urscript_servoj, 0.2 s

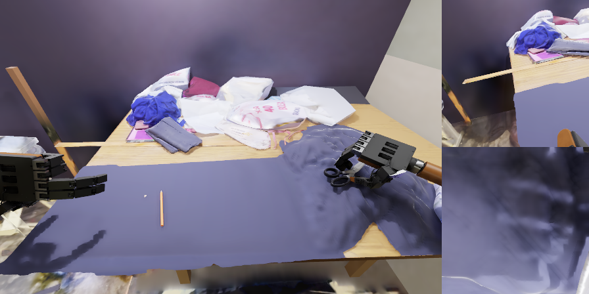R joints -10 14 106 75 -96 -92 4, 618 -494 81, 13 11 -99, -98 -15 -14, 21, tips -97 -78 145, -99 -117 144, -67 -123 140, -37 -90 42, -19 -109 35. L joints -69 -51 -157 88 -136 -114 -49, 545 512 129, 78 1 -63, 32 -86 39, 151, tips -94 46 167, -184 208 114, -160 232 110, -37 91 42, -18 109 35. Torso joints 610. Base. Camera 92 0 600, 80 0 -60, -1 -100 0
servoj([-0.1738, 0.2476, 1.8490, 1.3083, -1.6685, -1.6057, 0.0629]) # right
rq_move(220) # right
set_thumb([-0.097, -0.078, 0.145]) # right
set_index([-0.099, -0.117, 0.144]) # right
set_middle([-0.067, -0.123, 0.140]) # right
set_ring([-0.037, -0.090, 0.042]) # right
set_little([-0.019, -0.109, 0.035]) # right
servoj([-1.2091, -0.8871, -2.7473, 1.5291, -2.3721, -1.9978, -0.8485]) # left
rq_move(0) # left
set_thumb([-0.094, 0.046, 0.167]) # left
set_index([-0.184, 0.208, 0.114]) # left
set_middle([-0.160, 0.232, 0.110]) # left
set_ring([-0.037, 0.091, 0.042]) # left
set_little([-0.018, 0.109, 0.035]) # left
set_torso([0.610])
set_base([0.000, 0.000, 0.0000])

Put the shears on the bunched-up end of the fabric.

servoj([-0.1870, 0.2537, 1.8509, 1.3038, -1.6606, -1.6165, 0.0624]) # right
rq_move(224) # right
set_thumb([-0.098, -0.079, 0.144]) # right
set_index([-0.100, -0.118, 0.144]) # right
set_middle([-0.068, -0.123, 0.140]) # right
set_ring([-0.037, -0.090, 0.043]) # right
